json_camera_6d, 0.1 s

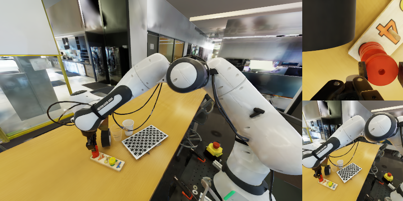R -338 275 612, -2 90 43, 33 41 -85, 36. Camera 609, 3 -90 -43
{"arm": {"position": [-0.338, 0.275, 0.612], "rotation": [0.943, -0.121, 0.309, 0.331, 0.411, -0.849], "gripper": 0.036}}

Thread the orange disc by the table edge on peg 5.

{"arm": {"position": [-0.341, 0.281, 0.616], "rotation": [0.943, -0.120, 0.310, 0.332, 0.410, -0.849], "gripper": 0.000}}
